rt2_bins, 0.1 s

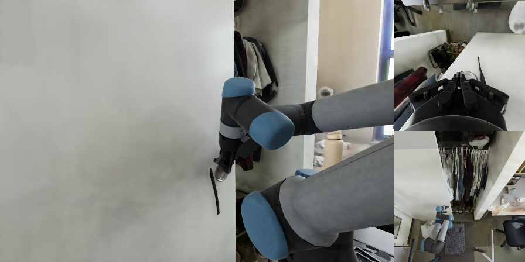R 270 33 205, 42 -29 -86, -3 94 -33, 1. Camera -166 480 403, 80 -59 -11, -60 -80 -3

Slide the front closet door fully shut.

0 128 116 128 128 128 128 254
